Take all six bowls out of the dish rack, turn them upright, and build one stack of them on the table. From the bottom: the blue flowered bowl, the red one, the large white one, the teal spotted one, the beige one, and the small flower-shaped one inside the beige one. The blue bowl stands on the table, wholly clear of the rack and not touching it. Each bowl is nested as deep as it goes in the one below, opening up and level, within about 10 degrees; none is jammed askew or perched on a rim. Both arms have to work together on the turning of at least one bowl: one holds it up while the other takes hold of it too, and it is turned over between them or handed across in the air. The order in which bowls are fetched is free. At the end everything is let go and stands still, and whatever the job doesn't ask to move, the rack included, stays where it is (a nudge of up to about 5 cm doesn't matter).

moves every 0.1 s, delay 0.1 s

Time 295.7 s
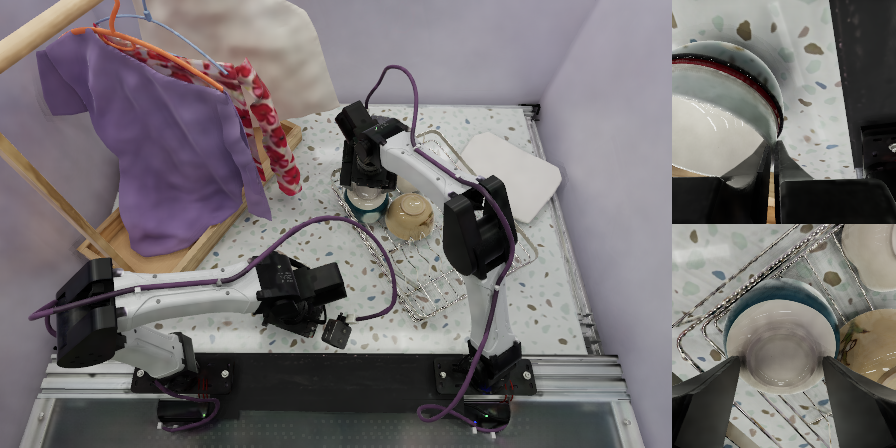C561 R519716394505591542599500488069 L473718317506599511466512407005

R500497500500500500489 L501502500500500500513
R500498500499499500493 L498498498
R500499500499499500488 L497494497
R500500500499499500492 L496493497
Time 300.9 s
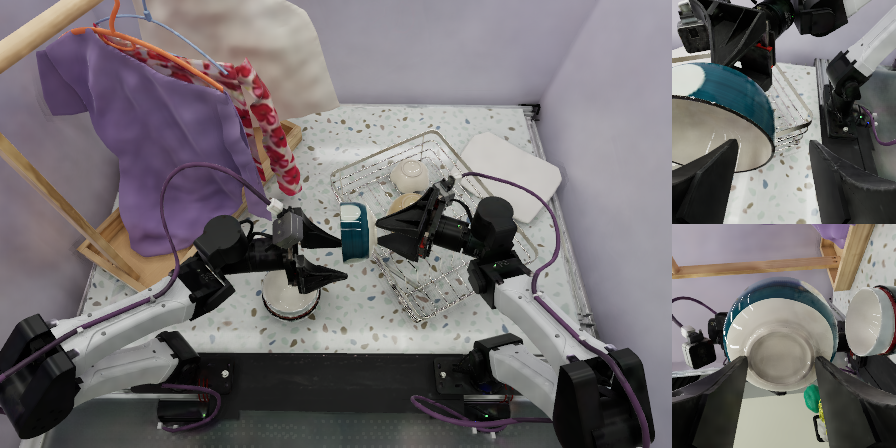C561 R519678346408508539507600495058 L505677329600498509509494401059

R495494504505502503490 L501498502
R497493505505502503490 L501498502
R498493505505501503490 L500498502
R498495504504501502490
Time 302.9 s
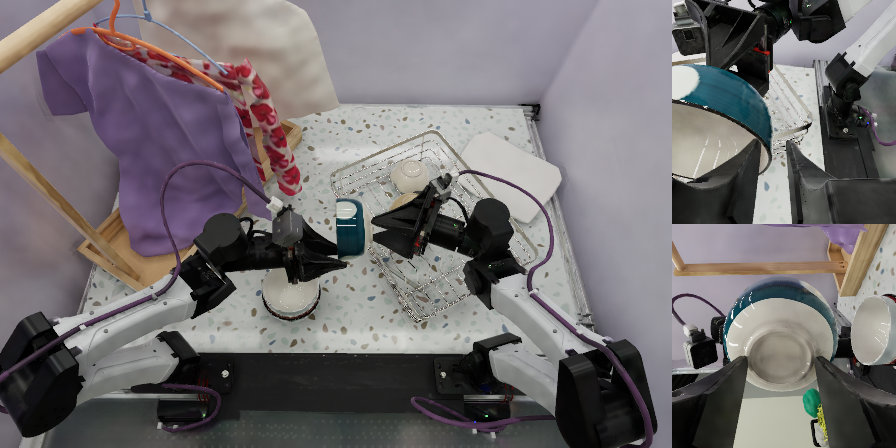C561 R517677346408504540504600499058 L505676330600497507507495400018

L499500499500502499487
hold
hold
hold
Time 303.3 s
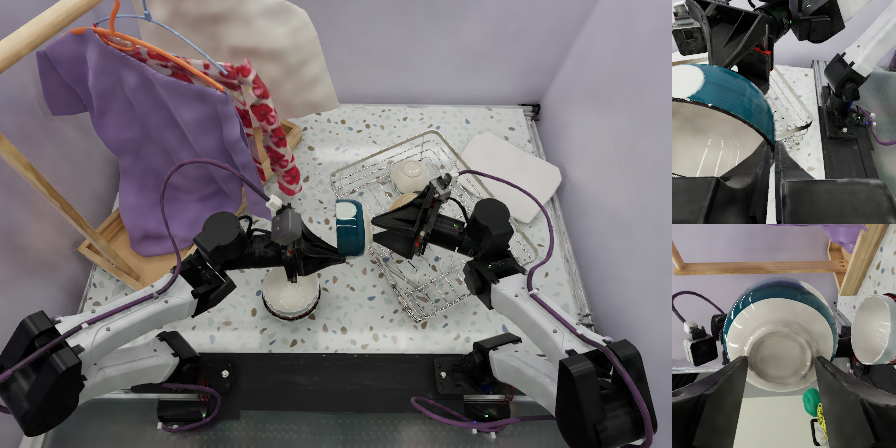C561 R517677346408504539504600499058 L505676330600496507506494400005

R500501500500500499514
R500501500500500499509
R500501500500500499509
hold
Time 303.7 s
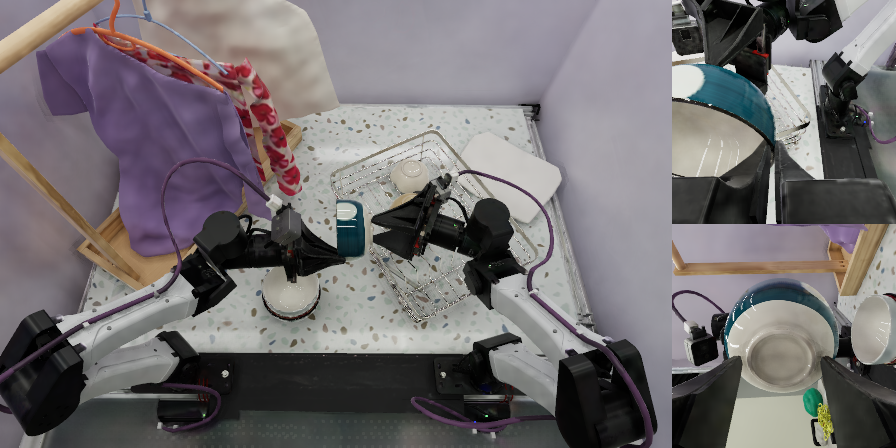C561 R517677346408504539504600499067 L505676330600496505505494400005

hold
hold
R504501500500500499518 L498500501501499501496
R507500500500500500518 L497500500501499503496
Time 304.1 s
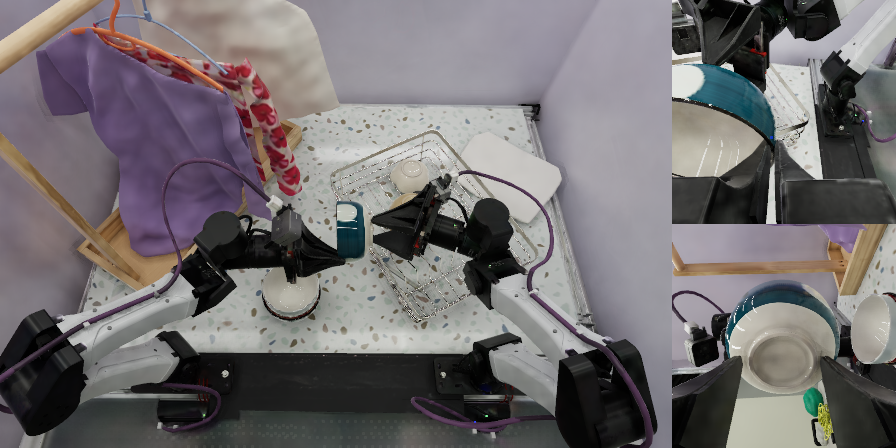C561 R517677346408505539504600498069 L505677329600497505504493400005

R516500502500500498513 L494502498503501509496
R525501504500499496500 L490504496504502515496
R524506508500496488500 L487502494506504520496
R517508510500493481500 L485500493508505523496
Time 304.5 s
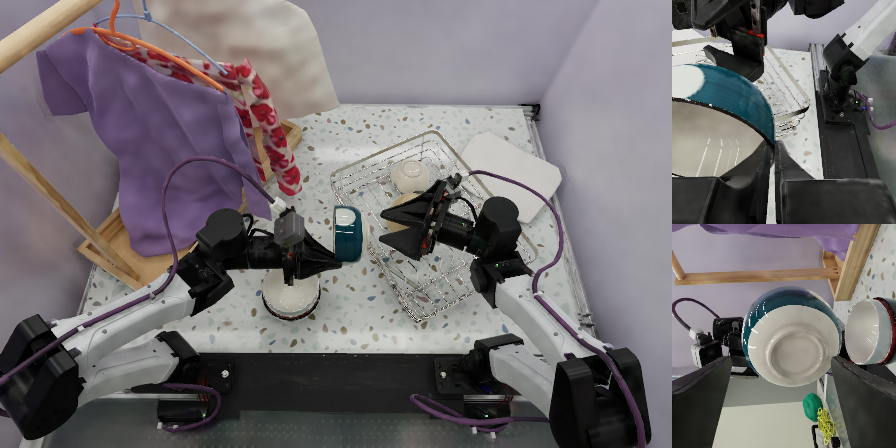C561 R523678349410507543507600497084 L504680329600506504505493400005

R510512511499490476500 L483505490507507526496
R510523512496490473500 L480512487506507529496
R512533511493491471500 L478518485505507531496
R514535510492492471500 L477521485504507532496
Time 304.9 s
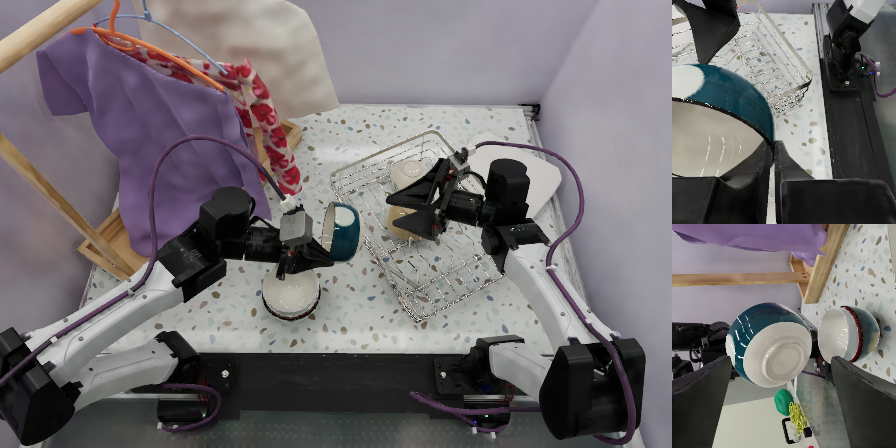C561 R527677356411525539528596501084 L500678329597526502501502400005

R515534511493493470500 L476523485504507533496
R517532511494494470500 L475523485504507534496
R517531511495494469500 L474520484504507534496
R517529511495494469500 L473517485505508533496
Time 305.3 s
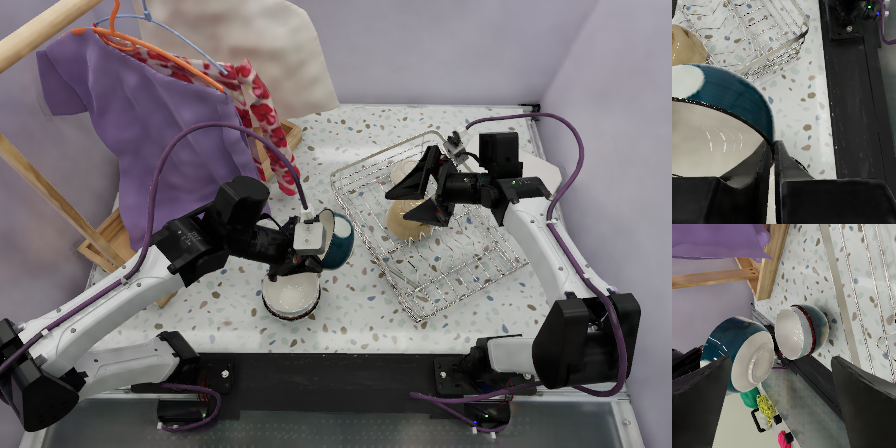C561 R530683362420550533553585499084 L495683327586551499495506400005

R516528512495493469500 L472516485505507533496
R516527512494493470500 L470515486505507533496
R517527513494494470500 L469514486505507533496
R518526512494494469500 L468513487505507533496
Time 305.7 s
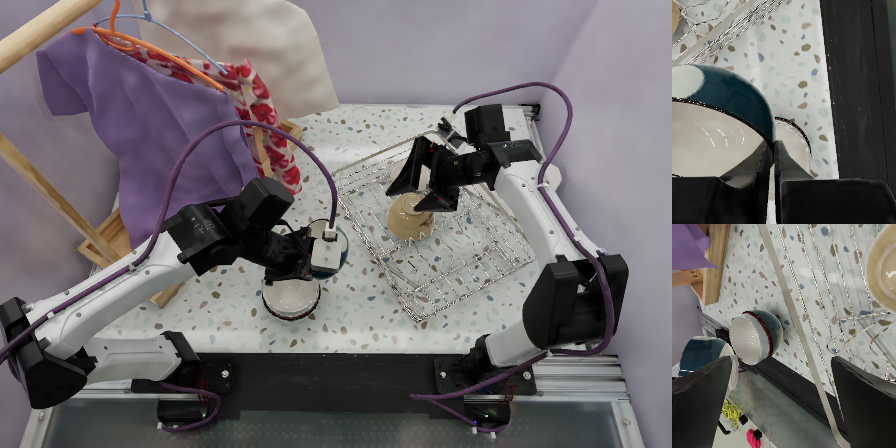C561 R534688369436571528574567501084 L490687324568573497486509401005

R518524513495494469500 L467512488505506533496
R518523514495494469500 L466511488505506533496
R520523514495495469500 L465510488505506533496
R520523514495495469500 L464509488506506534496
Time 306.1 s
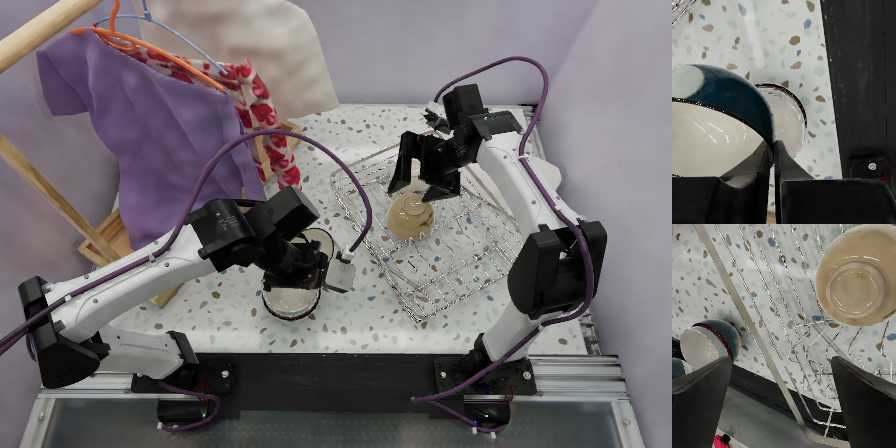C561 R538693375457587524590543505084 L485691322546589498478509403005

R520522512495496470500 L465507489505506532496
R519519510495496473500 L466505491505505530496
R517515506495497478500 L468501494504503525496
R515513504496498482500 L470500494503502521496
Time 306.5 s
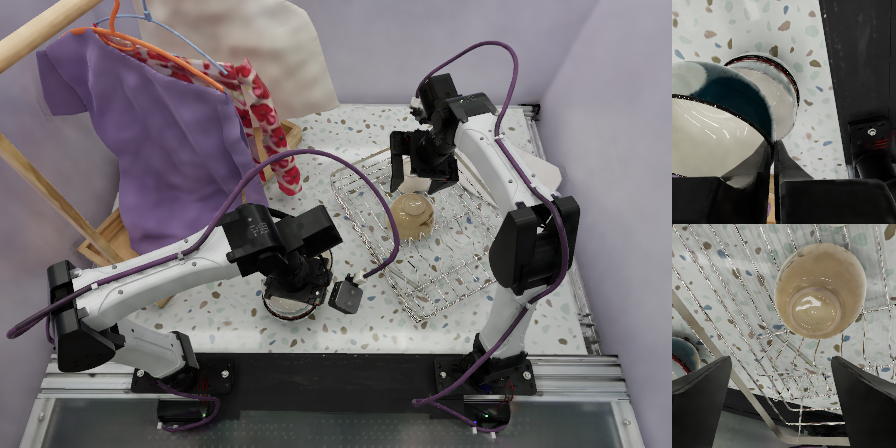C561 R541698381479596520598520508084 L481694320524597500470508405004

R513511502496498485500 L472498494503501519496
R510511502496498487500 L474498494502501517496
R507509501496498490500 L476497494502501515496
R506510501497498491500 L477498495501501514496
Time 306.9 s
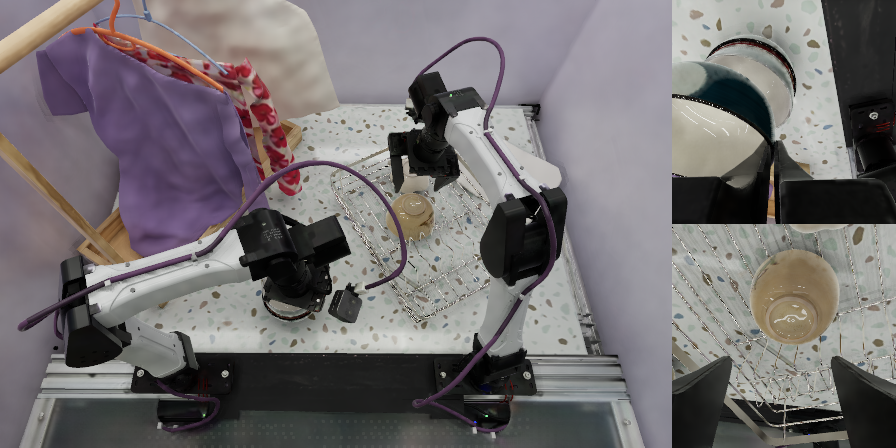C561 R544700383491598519599507510084 L478696319514599502467507406004

R506510500497499491500 L477499495501501513496
R504509500497499493500 L478499494501500513496
R503508499497499495500 L479500494500500512496
R502508498497499496500 L479502494500500512496
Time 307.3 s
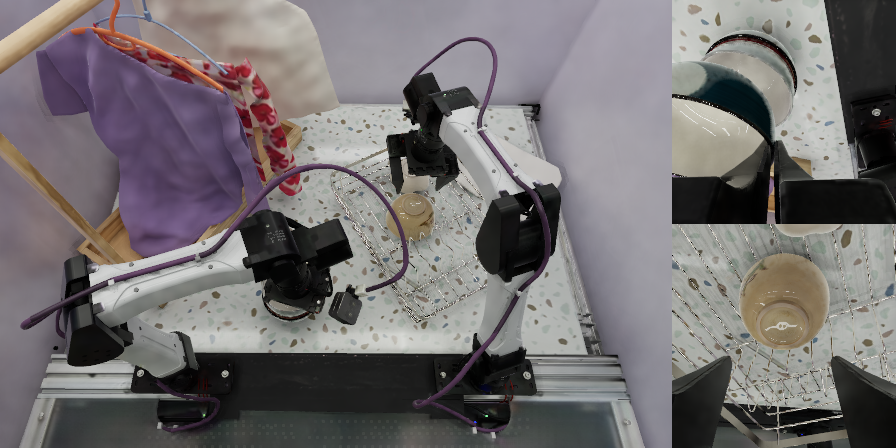C561 R545702384496598519599502511084 L478696319512599504466508406004

R502506497497499497500 L478501494499500512496
R501506497497499497500 L478501494499500511496
R501506497497499497500 L478501494499500511496
R501506497497500498500 L478501494499500511496
R501506497497500498500 L478501494499500511496
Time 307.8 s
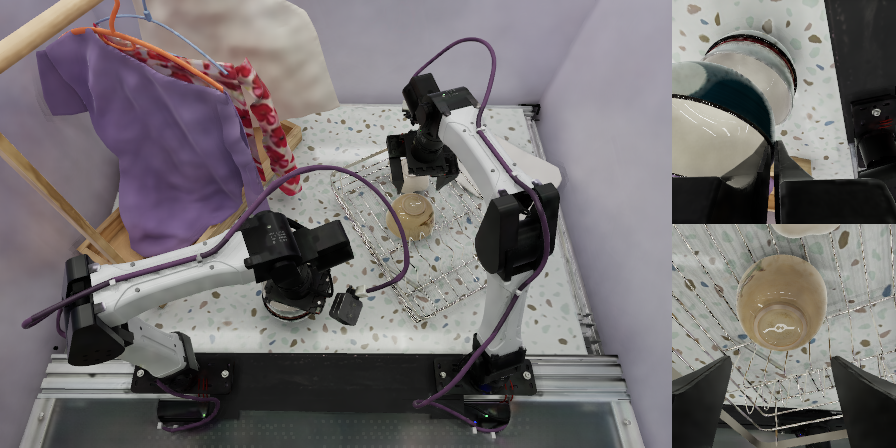C561 R545702384498598518599500511084 L478696319512599504466508406004

R500506497497500498500 L478501494499500511496
R500504497 L479501494499500511496
R500501498 L480501494499500510496
L484501495499500508496
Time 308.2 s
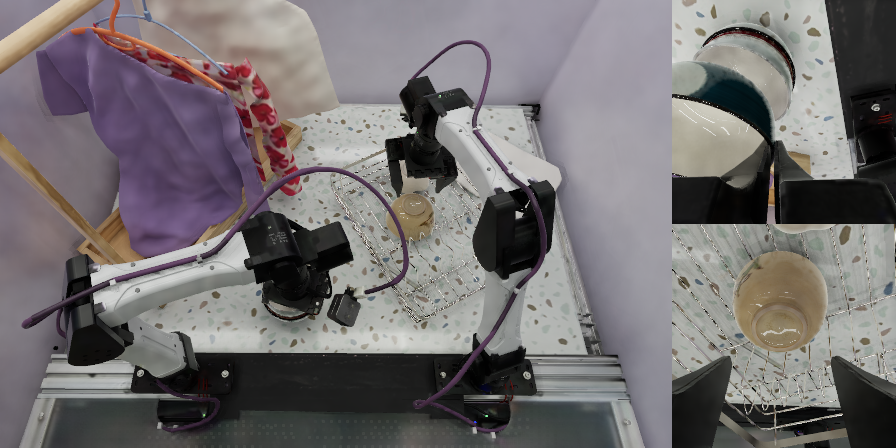C561 R545704384499599516599499512084 L476696319508600504466507406004

R501497501 L488500496499500506496
R500498501 L492500497499500504496
L496500498
hold
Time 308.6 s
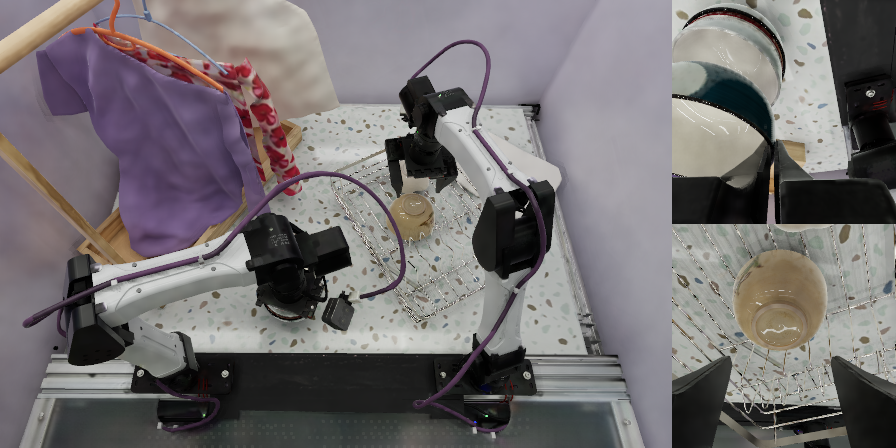C561 R545704384500599516599499512084 L472696318502600504466504406004

hold
hold
hold
L502500501
L502500501
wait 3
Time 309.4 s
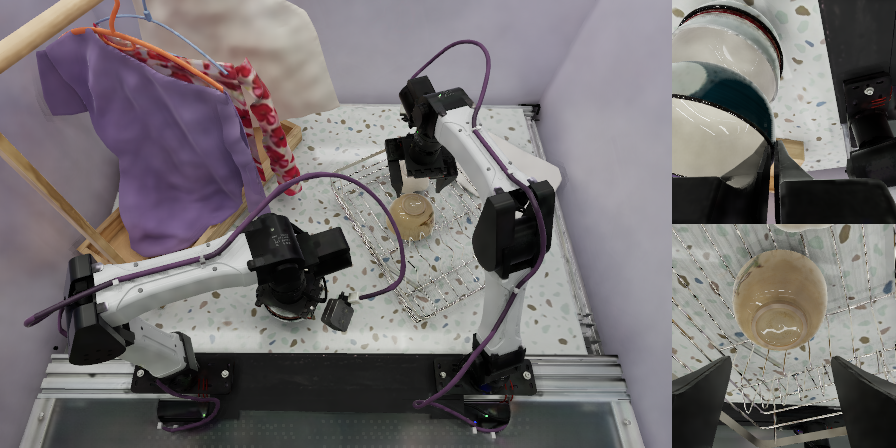C561 R545704384500599516599499512084 L472697318501600503466503406004

hold
R500504500 L502502501
R500508500501500500500 L502506501
R499516500502500500500 L501513502500500498496
R499523499503500500500 L501520503500500497496
R499523499504500500500 L502524503500501496496
R497516502506500501500 L505523503501501495496
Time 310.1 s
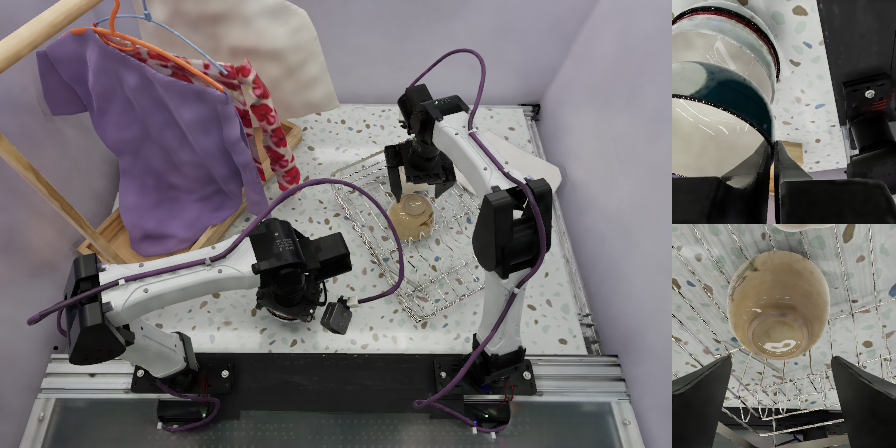C561 R546710382501599513599498512084 L471701317499600502466502406004

R496504505507500501500 L507514504501501493496
R496499505507500502500 L508511504502500493496
R497498503506500501500 L507510503501500493496
R498500500504500501500 L505510503501500494496
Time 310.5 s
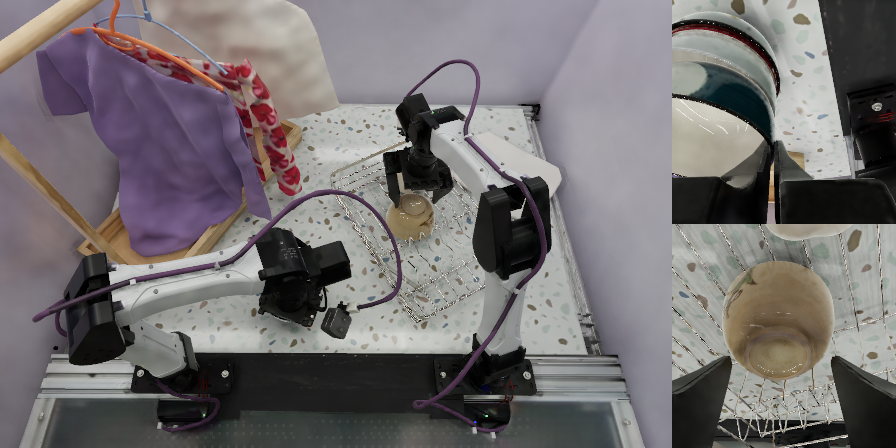C561 R546715383501599516599498512084 L471708318499600503465502406004

R498500499503500501500 L504507502501500495496
R498499499503500501500 L502505501501500495496
R498499499503500501500 L502505501500500496496
R498499498 L502507500500500496496
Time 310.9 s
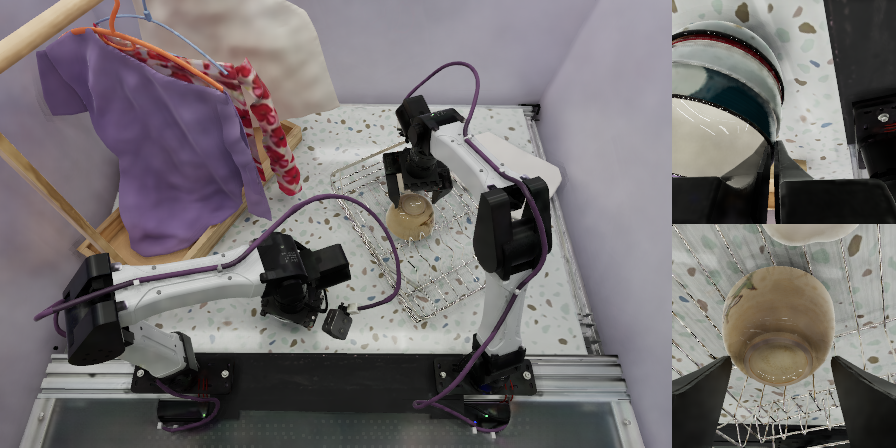C561 R545716384501599517599498512084 L472711318501600504465504406004

R498498498 L502507500499500497496
R498497498 L502508499499500497496
R499497497 L502506499499500497496
R499497497 L502506499499500497496
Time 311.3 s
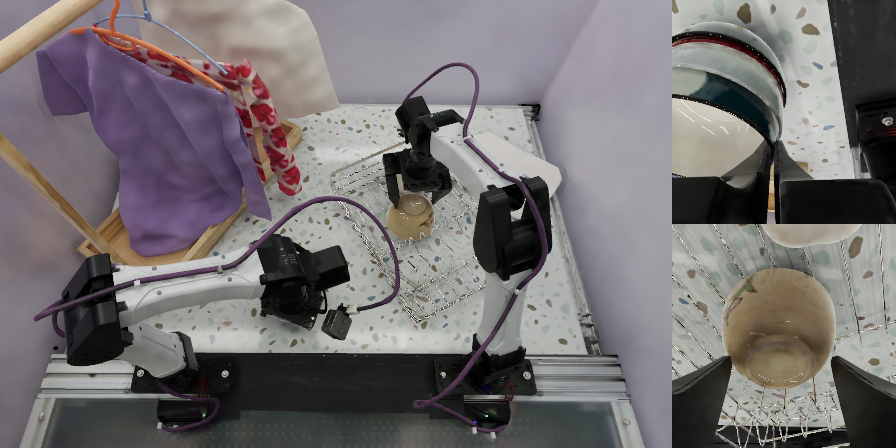C561 R545716384500599517599498511084 L472712319501600505465505406004

R499496498 L502506498498500497496
R498496500 L502506498498500497496
R499498501 L502506498498500497496
L502506498498500497496
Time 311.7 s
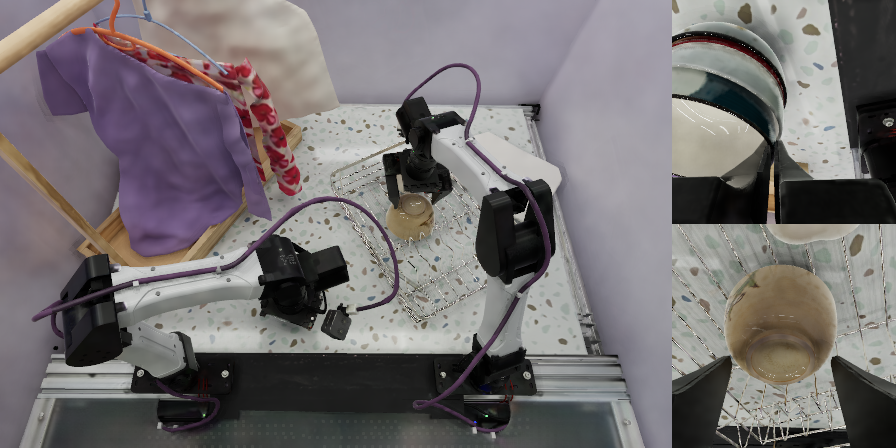C561 R545715383500598519599498512084 L472712319502600506465506406004

L502505498498500498496
L503505498
L503505498
L503505498
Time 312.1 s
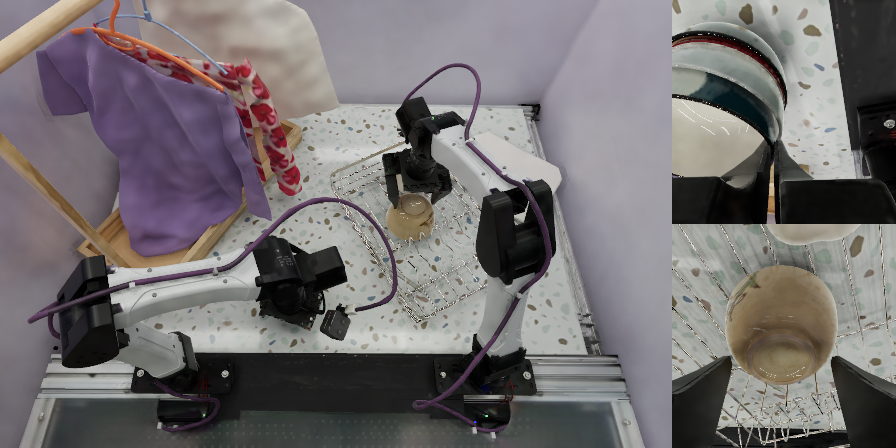C561 R545715383500598519599498512084 L472712319503600506465507406004

L503505498
L502505498
L502505498
L502505498
L502504498
R500501499500500500483 L502504499
R500501499499500500483 L502504499
R500501499500500500481 L502503499499500499515
R500500500500500500492 L501503499499500500515
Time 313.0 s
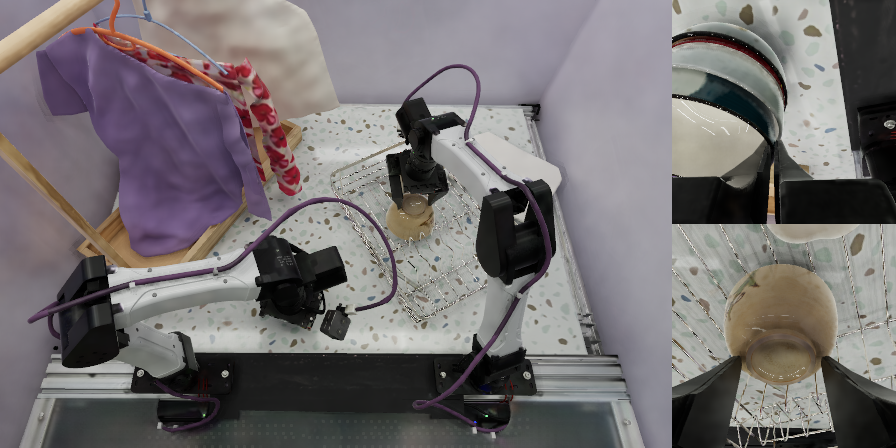C561 R545716383500598519599498512067 L472712319503600506465507406005

R500500500500500500489 L501502500500500500513
R500500500500500500493 L501498501
R500500500500500500488 L500495501
R500502500499500500491 L499493500
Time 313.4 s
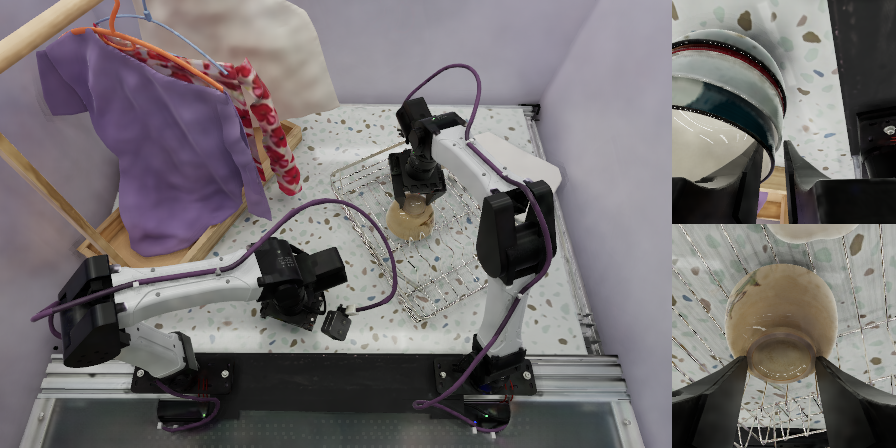C561 R545715383500598519599498511058 L472714318504600505466506406018

R500502500499499500460 L499485500
R500502500499499500460 L499476500
R500501500499499500460 L501469500500500497500
L501467500500499495500
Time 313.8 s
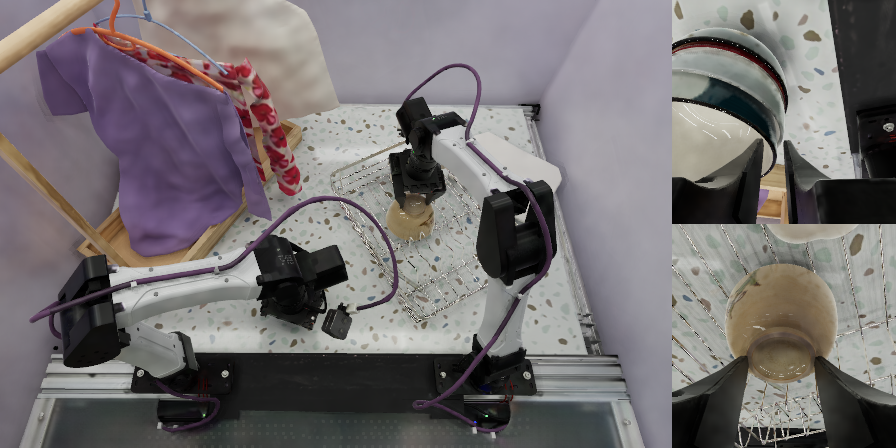C561 R545715383500598519599498511057 L473711319505600505466507406018

R499499500 L502470500498497490500
R499497500 L505471501498496485500
R499493500 L510472502498495479540
R500488500 L515473502498495475540
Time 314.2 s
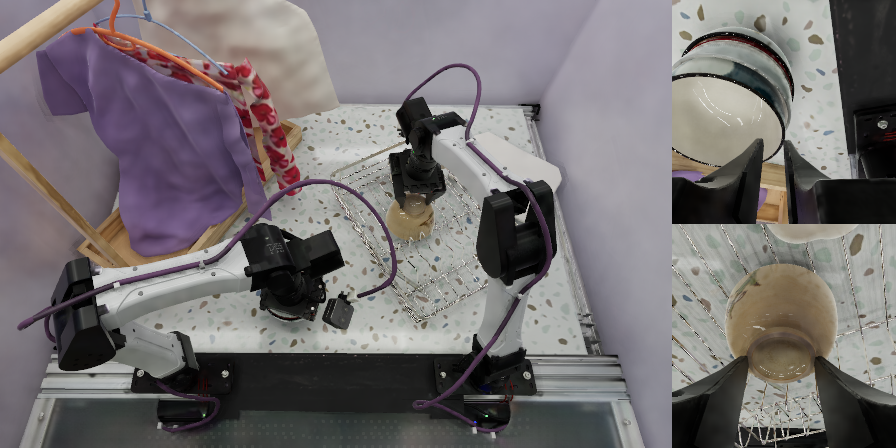C561 R545715383500598519599498511057 L474705320513599504470507405024

R500474500 L521474504498495472530
R500462500 L523476504497495471500
R499452499 L523481503497495472500
R499449497499500502490 L523483502497495473500
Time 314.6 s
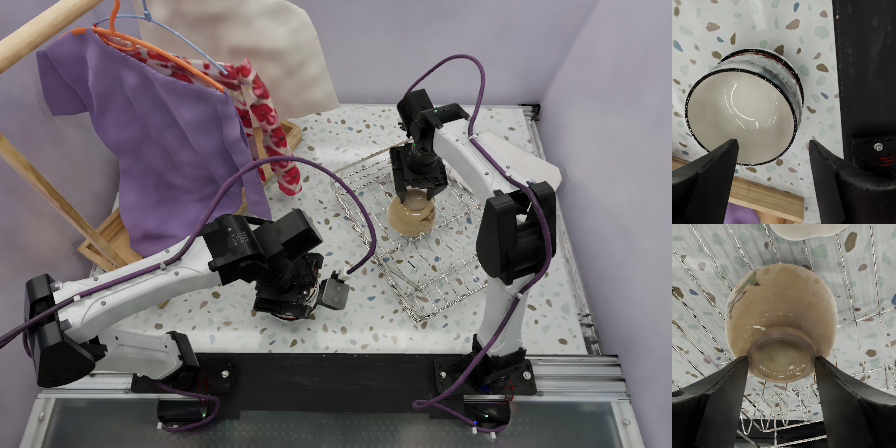C561 R545708384499598520599498511057 L478699321536593503479511403059

R500461493 L520485501498497478500
R499467488496500505490 L522482502497496476500
R496471483495500509490 L523480504497495474500
R492474480495500516490 L524478505497494471500
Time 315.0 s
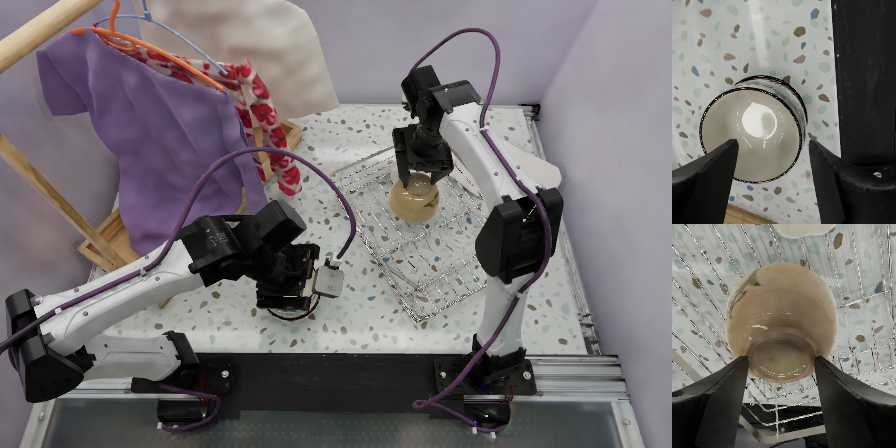C561 R544696384498598521599500511057 L482697322553585502486512402059

R490474479497501522490 L526475505497493470500
R488475477498501527490 L528472504497494468500
R485474473500501531490 L529471505497494468500
R480472474502501533490 L529470506498494467500
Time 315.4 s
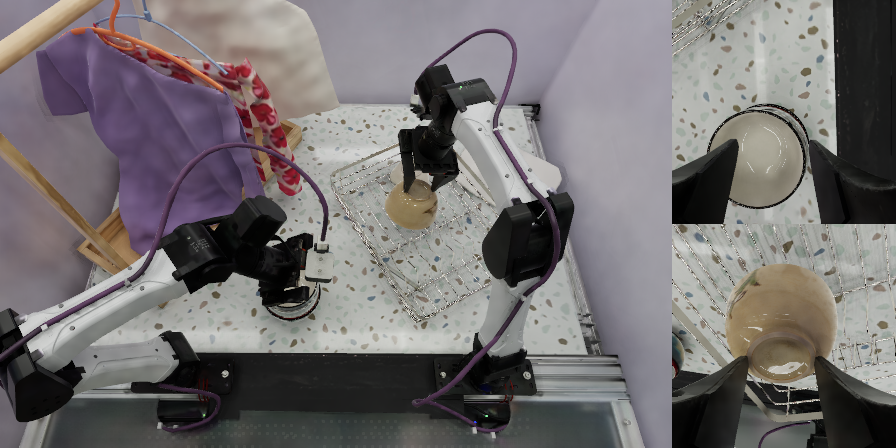C561 R544694378484598514598515509057 L487694324571570504496510401059

R477473478503501535490 L529468506498494467500
R475474481503501536490 L529465507498494466500
R474475482503501537490 L528463508499494466500
R474474482503500537490 L528461508499494466500
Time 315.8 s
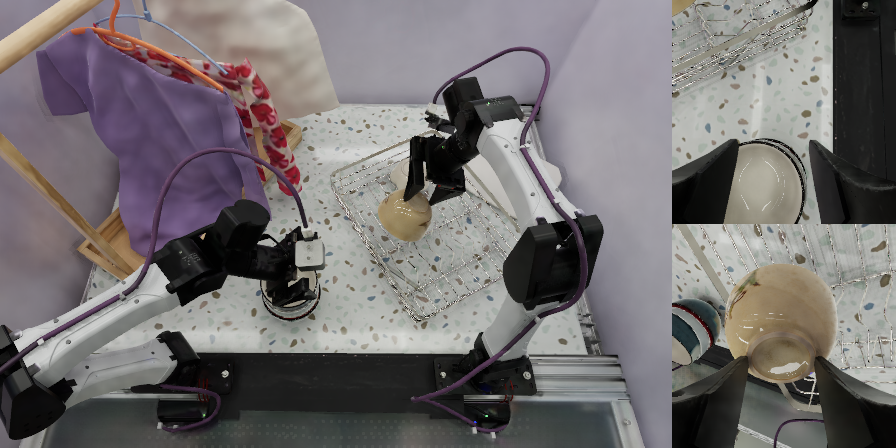C561 R542691369460591513592540505057 L493691325586551507506505400059

R473471482504500538490 L527460508500494466500
R473468482504500539490 L525458509500493466500
R473467482504500539490 L524456509500493465500
R474465482504500539490 L521456508501494468500
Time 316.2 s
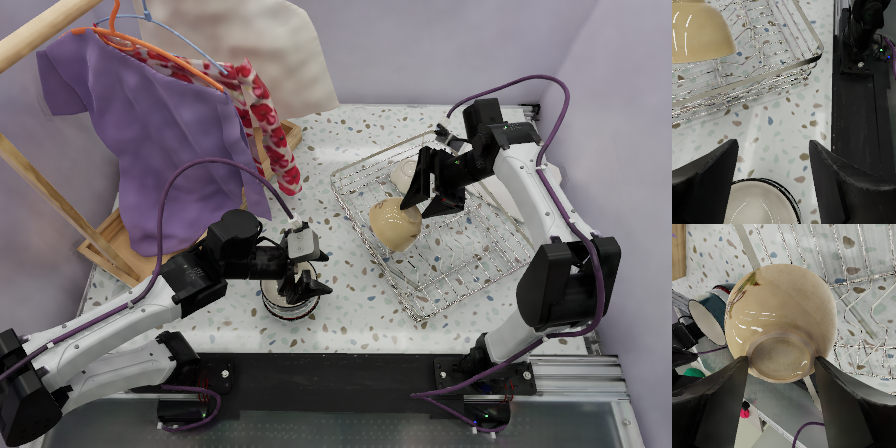C561 R538690363438577514578563500057 L499688327595529513514498401059

R474464482504500540490 L518456507502494470500
R475463481504499540490 L514461507502495476500
R477462480505499541490 L510468505502495481500
R478460480505498541490 L507475503502496486500
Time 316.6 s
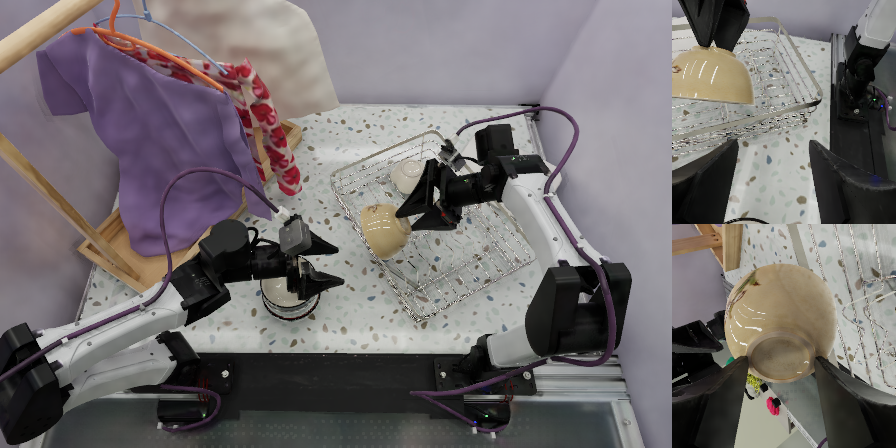C561 R534689356420557517558582496057 L504682329598509517517494402059

R480459480505498541490 L504479502502497490500
R481457482506497539490 L503484502502498493500
R483457483506496536490 L502487502501498494500
R483457485507495531490 L502489501501498495500
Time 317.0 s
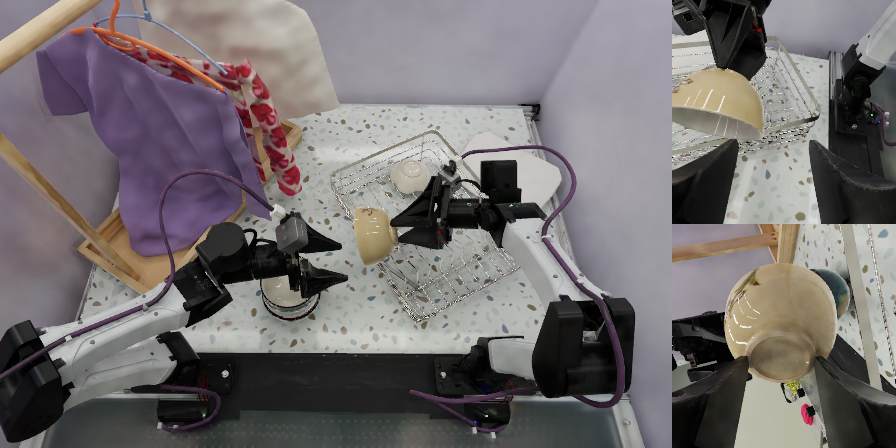C561 R529688350408532523530595491057 L505679329598502518518493402059

R483458485508493526490 L501491501501498496500
R481462485509492520490 L501494500
R481466486510492514490 L500497500
R486469489510493509490
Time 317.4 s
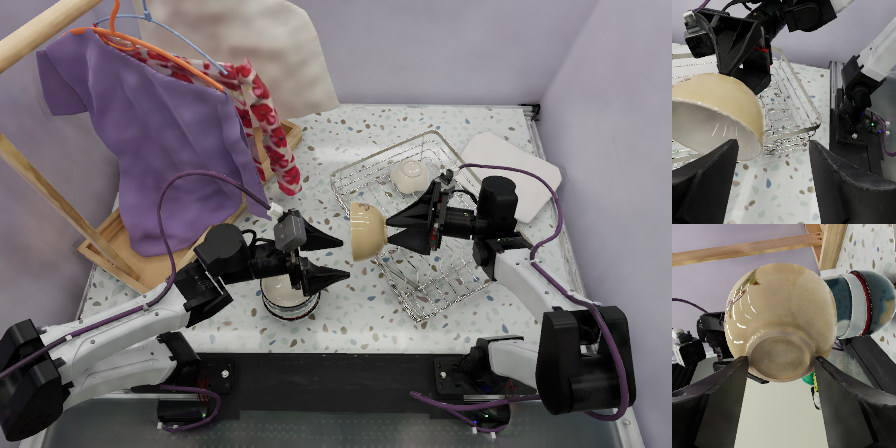C561 R524684349404512525510599490057 L506676330598498519519493402059

R489476492509495506490
R491484494506496504490
R490488495506497503490
R491491496505498502490
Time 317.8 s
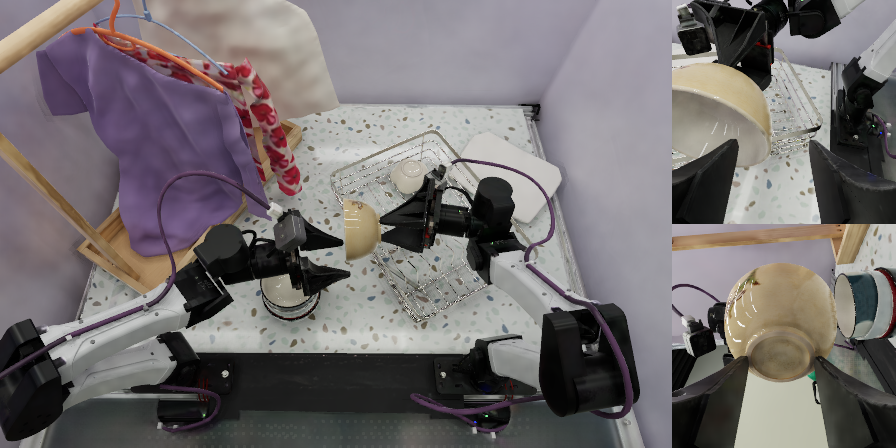C561 R520679347403507521506600494057 L506676330598498520520493402059

R491492497505499502490
R492493498504499502490
R494493499504499502490
R496494499504499502490
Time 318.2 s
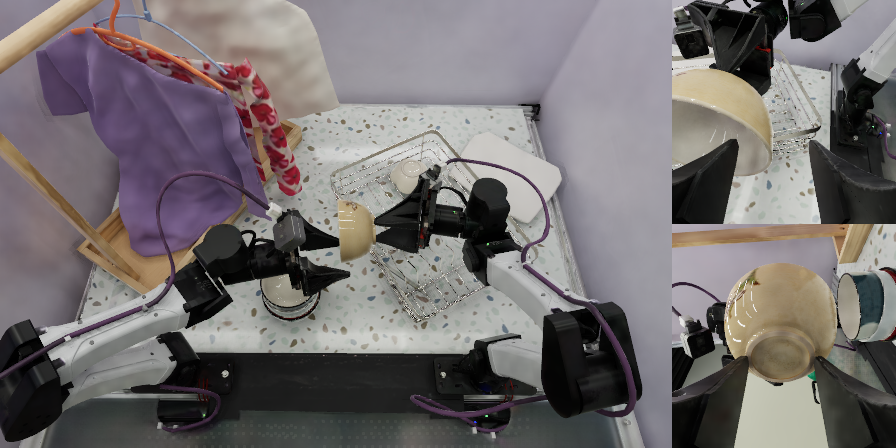C561 R518679347402506521505600495057 L506676330598498520520493402059

R498494499504499502490 L500502500
R498495499504499502490 L500502500
R498495498504498501490 L500502500
R498495498504498501490 L500502500
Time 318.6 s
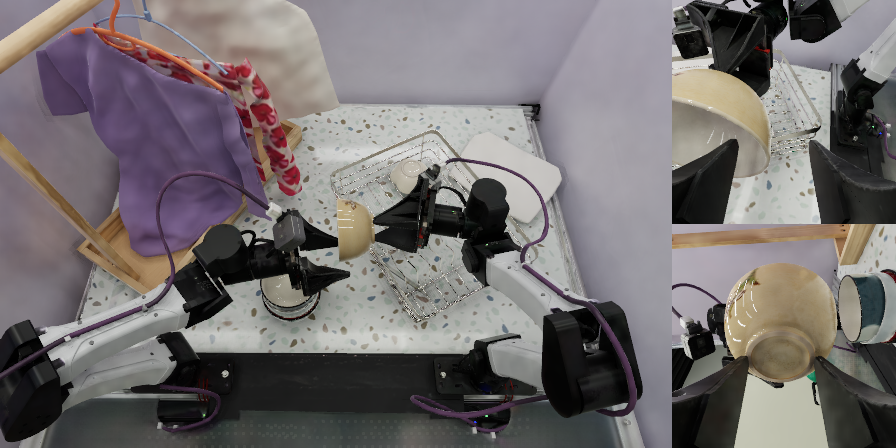C561 R518678347403506522505600496057 L506676330598498520520493402059

R498495498503498501490 L500502500
R499495499503499501490 L500502501
R500496499
R500497499
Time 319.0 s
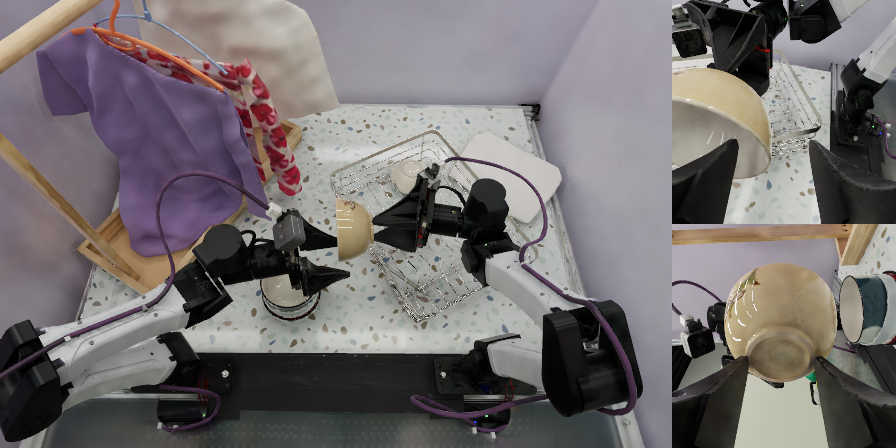C561 R517678347402505521505600498057 L506676330598498520520493402059

R500498499
hold
hold
L500503501500500500463
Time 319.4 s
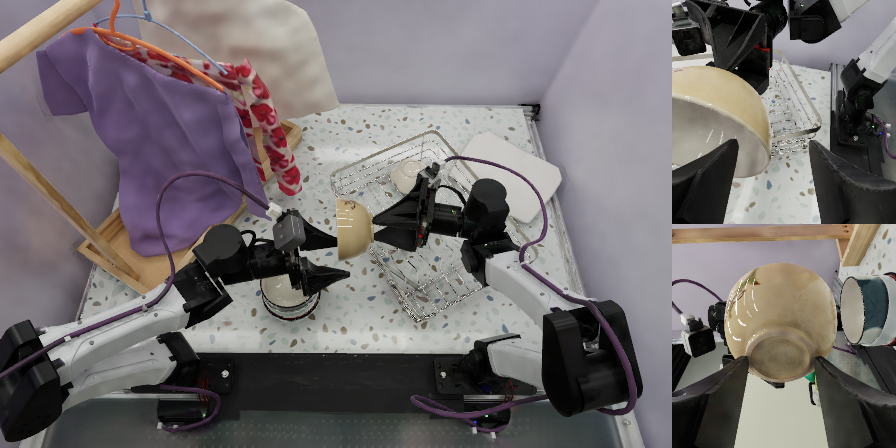C561 R517677347402504521504600499057 L506676330598498520520493402059

L501504501500500500463
L501506502500501500473
L502504503
L502500502501501498477
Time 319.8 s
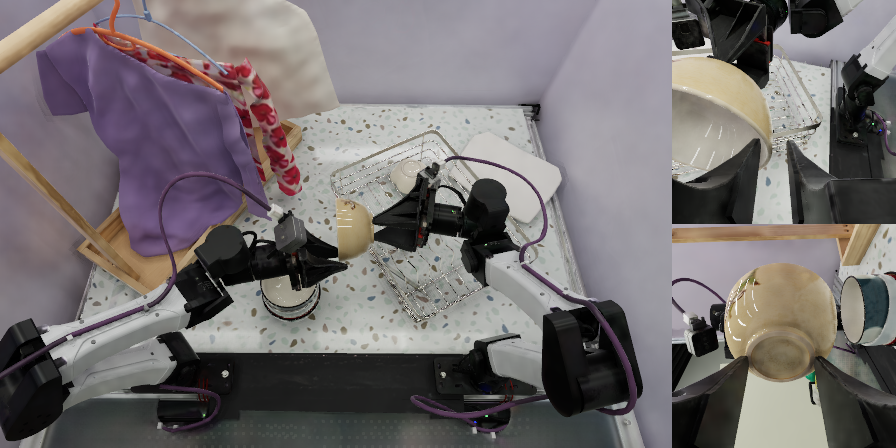C561 R517677347402504521504600499057 L506678330598500520520492402022

L501496501502501497477
L500493501502501497487
L501493499501502497494
L501493499501502497494
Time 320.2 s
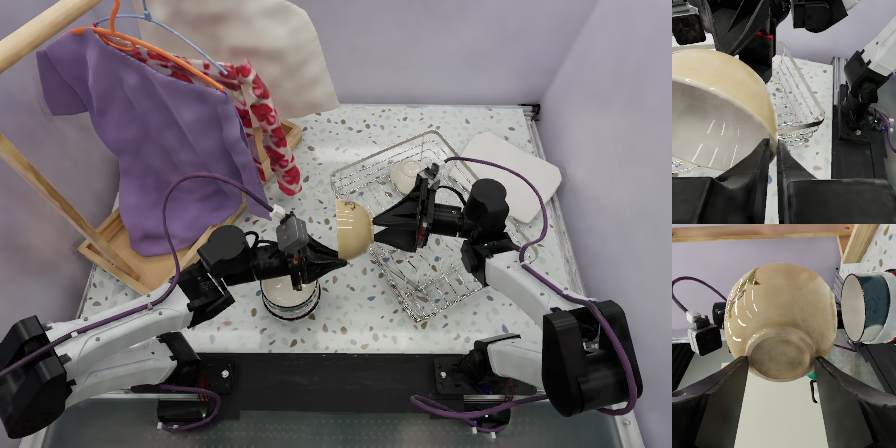C561 R517677346402505520504600498057 L506679330598500520520493402007

L501493499501502497494
R500499501501500500514 L501493499501501497494
R500499500501500500509 L502494498
R500499500501500500509 L502494498
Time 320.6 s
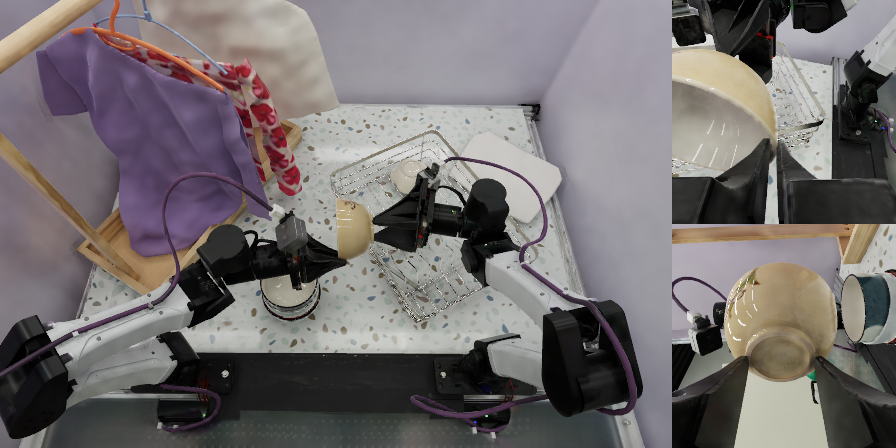C561 R517677347402505520504600497062 L506679331598499520520492402006

L501495499
L500495500
L500495500
R504499501501500500519 L500496499502501501496
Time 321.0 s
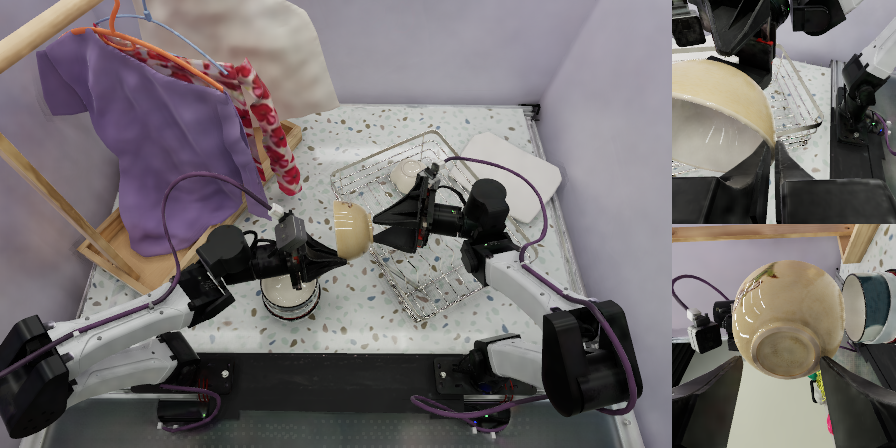C561 R517677346402504520504600498066 L506679331598499520519491402005

R508499501501500500519 L498497499503501503496
R518500504501500498513 L494498498504502509496
R527502508501500496500 L491499497505503515496
R527509518502500489500 L486496495507504520496
